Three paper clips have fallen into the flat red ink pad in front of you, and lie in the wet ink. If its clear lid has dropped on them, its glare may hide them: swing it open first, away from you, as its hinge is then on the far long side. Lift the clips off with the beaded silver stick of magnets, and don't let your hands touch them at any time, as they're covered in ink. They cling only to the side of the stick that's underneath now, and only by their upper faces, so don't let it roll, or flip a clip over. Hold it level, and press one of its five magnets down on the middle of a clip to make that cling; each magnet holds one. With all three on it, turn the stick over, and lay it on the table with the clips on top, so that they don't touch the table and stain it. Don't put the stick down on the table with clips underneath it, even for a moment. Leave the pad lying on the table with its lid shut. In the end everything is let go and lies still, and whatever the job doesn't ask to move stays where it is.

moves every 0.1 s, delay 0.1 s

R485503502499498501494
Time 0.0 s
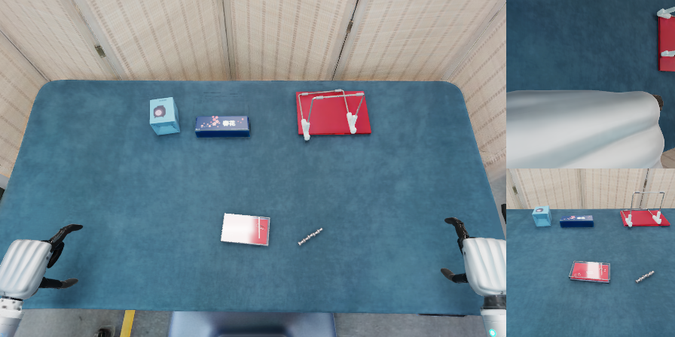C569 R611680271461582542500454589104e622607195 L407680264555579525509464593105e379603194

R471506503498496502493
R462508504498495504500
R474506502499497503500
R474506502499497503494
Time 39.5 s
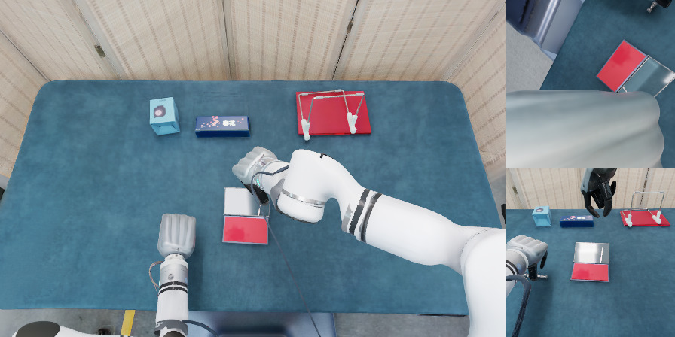C569 R506671295502584446446546571028e564580251 L460709278506600500507500600037e419644221

R513482525505512505500e530568504
R515481528506514505500e528561502
R517480529506515505500e526555501
R519480530506516505500
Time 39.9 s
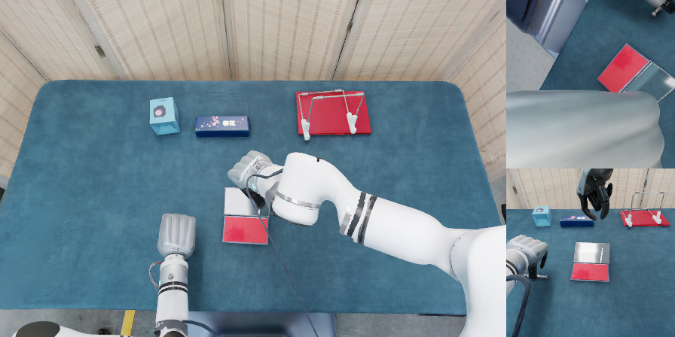C569 R504672294504584446444546569028e566586252 L460709278506600500507500600037e419644221

R520480530506516505500
R517481528506513504500e519539499
R510481524505511505500e516539500
R512484523505512505500
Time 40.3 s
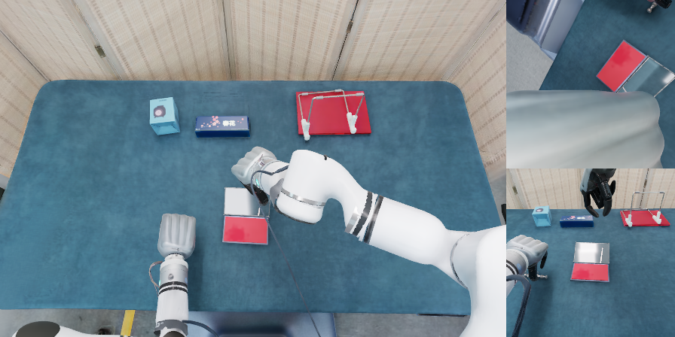C569 R505671295502585447445545571028e568589252 L460709278506600500507500600037e419644221

R515484524505513504500
R515483525505513504500e513524498
R513482526505513504500e512523498
R510487520504510504500
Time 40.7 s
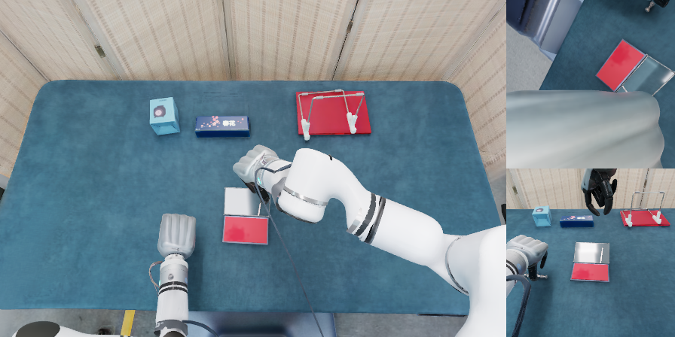C569 R507669298497585448449544574028e570594252 L460709278506600500507500600037e419644221

R507490515504506503500
R503491510503504502500
R502494506502503501500
R501498503
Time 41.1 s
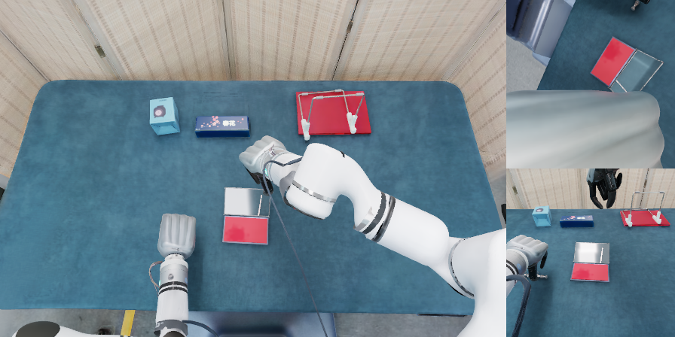C569 R509667301493587451452540578028e571596252 L460709278506600500507500600037e419644221

R501499502
hold
hold
hold
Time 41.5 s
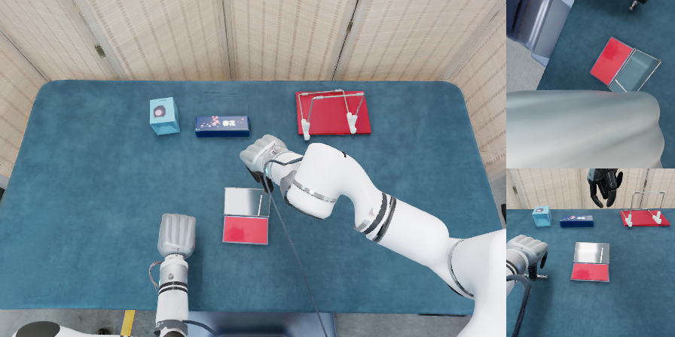C569 R509667301492587451452540578028e571597252 L460709278506600500507500600037e418644221

hold
hold
R499514505 L489490497500500495510
R499527510501501499500 L479479494499500490510
R500528508 L475481496499499492506
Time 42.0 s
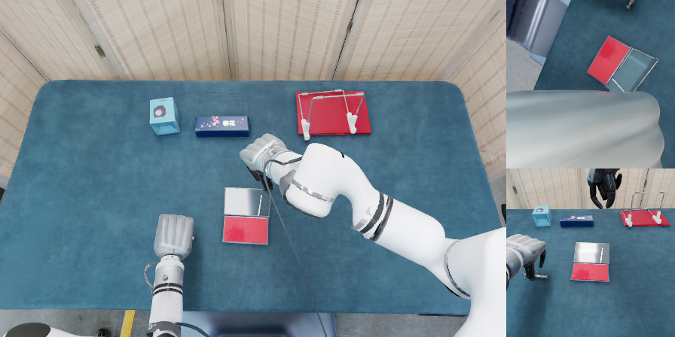C569 R509672304492587452453539579028e570600252 L456705277513599499507500600042e412640220

R498528508501501499509 L477482495499500491511
R499532512501501499509 L476478493499500489511
R499534511501501499500 L471477493499500490507
R498533511501501499508 L473477493499500489512
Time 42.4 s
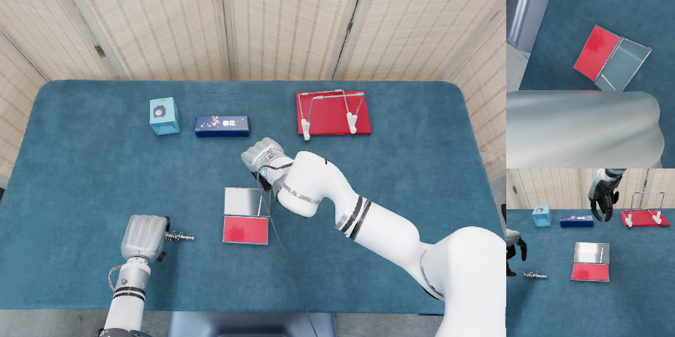C569 R509684308493588454455539581029e566607252 L447696274529596498507500600049e396628214

R497533510501501499508 L473477494499500489512
R497531509501501499505 L476479494499501491507
R497520505 L484486496499501495500
R498516503 L493495499
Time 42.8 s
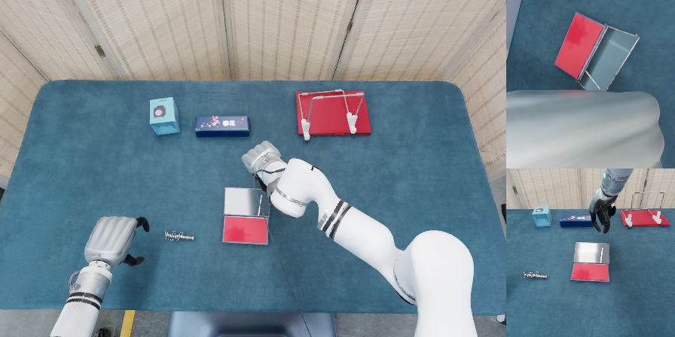C569 R508694312493589455457538582034e561613251 L439689271541591497507500600057e384615207

R499516503
R499517502501500499500
R499513502
R499510501
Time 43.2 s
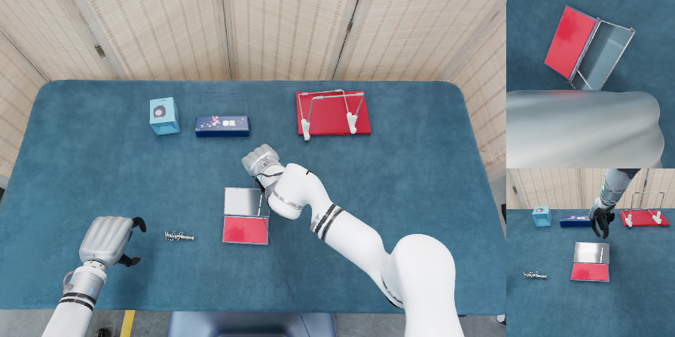C569 R508700313493589455457538582034e558616250 L438688271542591497508500600057e383612205

R499508501
R499508501
R499507502
R500507501
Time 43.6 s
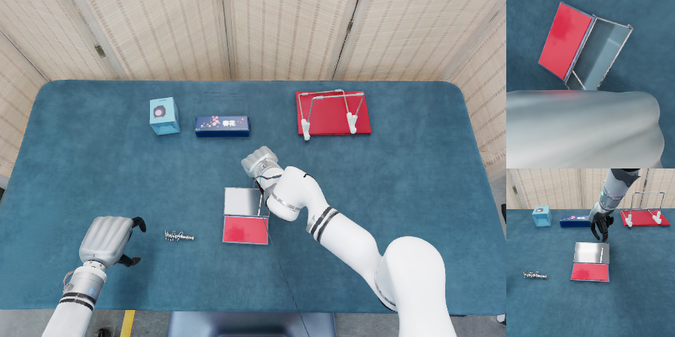C569 R508704313493589456457538582034e556618250 L438688271542591497507500600057e383612205

R499507501
R499504500
hold
hold
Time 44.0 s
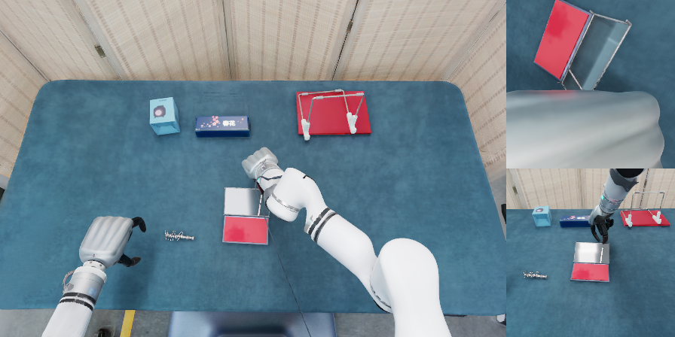C569 R508706314493589455457538582034e556619249 L438688271542591497507500600058e383612205

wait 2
R498504492501500500496
R497509484
R500497480507499501493
R501483480513500505494
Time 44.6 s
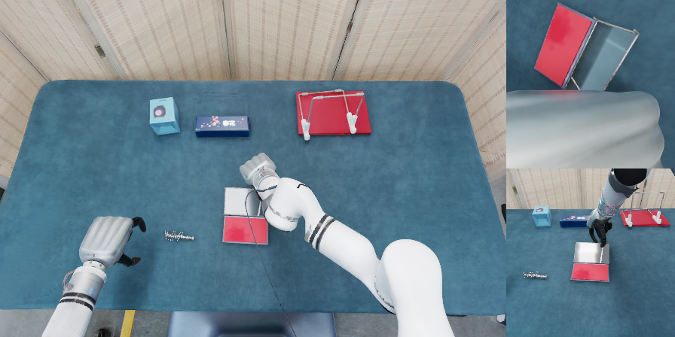C569 R505707308490591459458533584032e561622248 L438688271542591497507500600058e383612205

R504479478516498505500
R507483475517499506500
R504491470517499507500
R502497467516500507500
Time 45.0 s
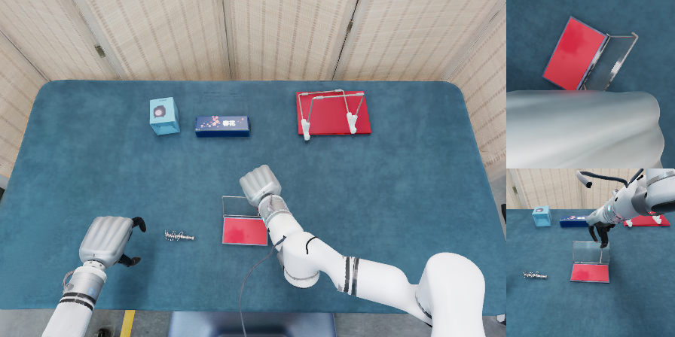C569 R506698299480597483454506588029e576630240 L438688271542591497507500600058e383612205

R500504472515501508500
R500507480516501508500
R501516479515501507500
R500522475515500507500e499526464
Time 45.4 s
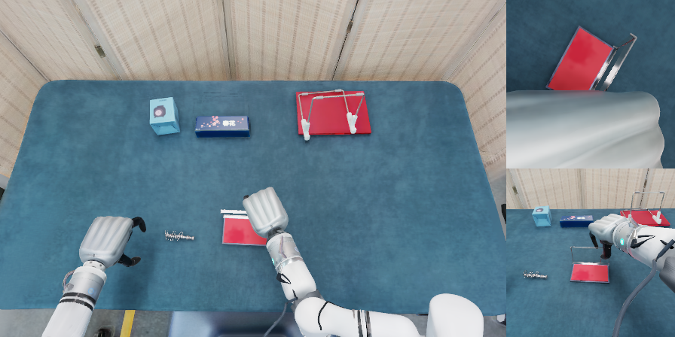C569 R506700290468594506455479587029e582644226 L438688271542591497507500600058e383612205

R501530477509500504500e492517478
R502533483505500500500
R502522491
R503501486501500499510
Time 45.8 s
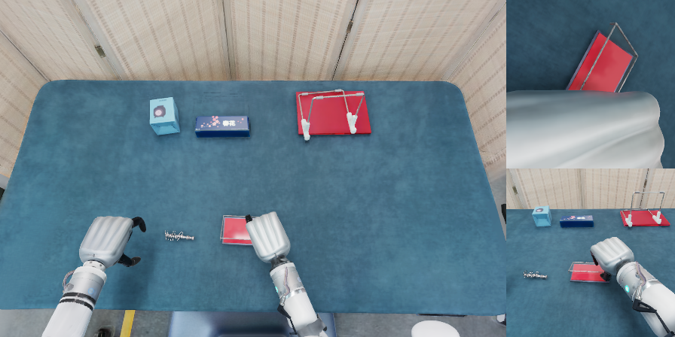C569 R506712282463592514456469584029e581650218 L438688271542591497507500600058e383612205

R505485481500501500510
R517469485496500500515e528482509
R529459494491500501513e541466518
R537456503487500501517
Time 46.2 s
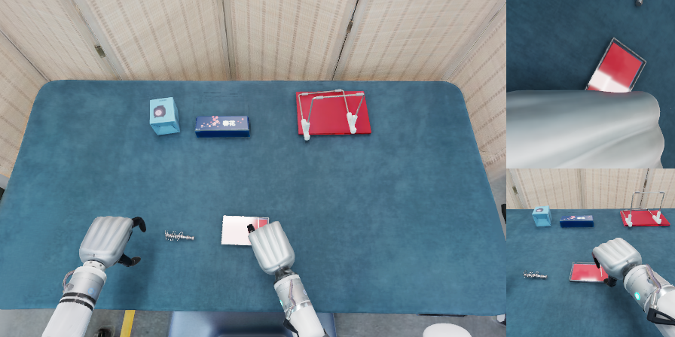C569 R511701276463593508455475586040e589643219 L438688271542591497507500600058e383612205

R538460505483499501513
R537462506482498500516
R537461507483498499513
R523475506491499499508
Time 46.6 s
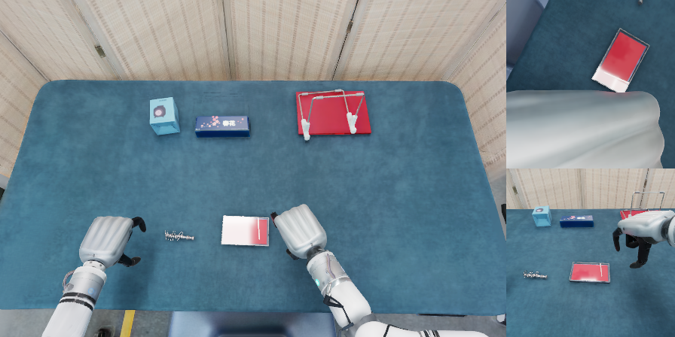C569 R523688277462591485455496589056e603624227 L438688271542591497507500600058e383612205

R510490505
hold
hold
hold
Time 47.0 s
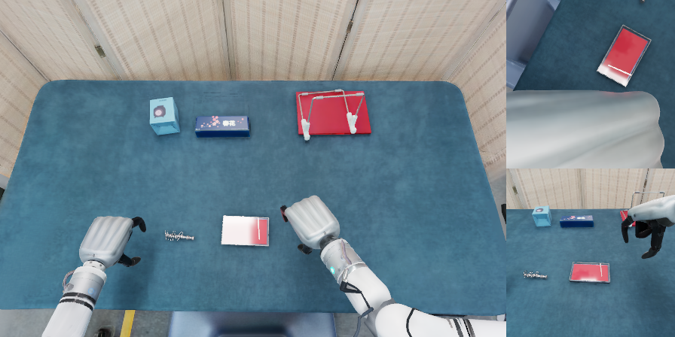C569 R527683278463591481454500589059e607612229 L438688271542591497507500600058e383612205

hold
hold
hold
hold
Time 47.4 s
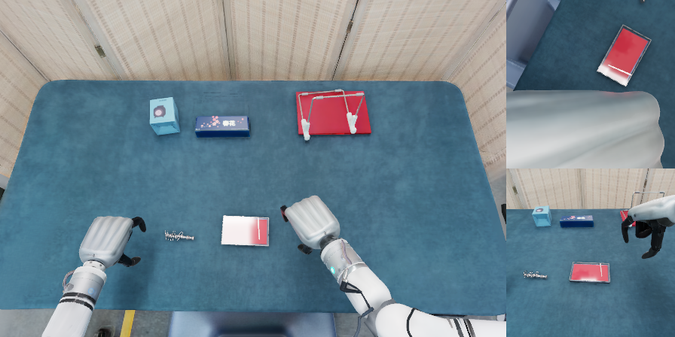C569 R527683278463591481454500589059e607612229 L438688271542591497507500600058e383612205

hold
hold
hold
hold
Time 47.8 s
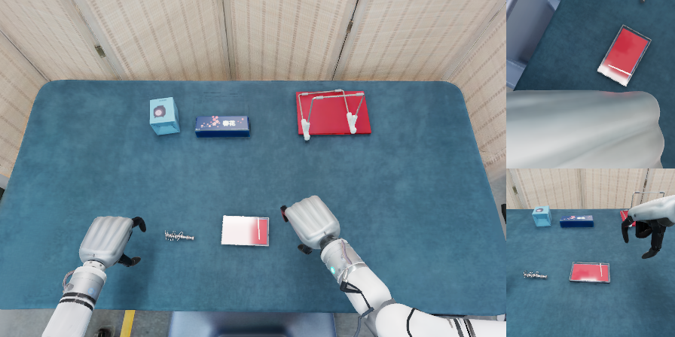C569 R527683278463591481454500589059e607612229 L438688271542591497507500600058e383612205

hold
hold
hold
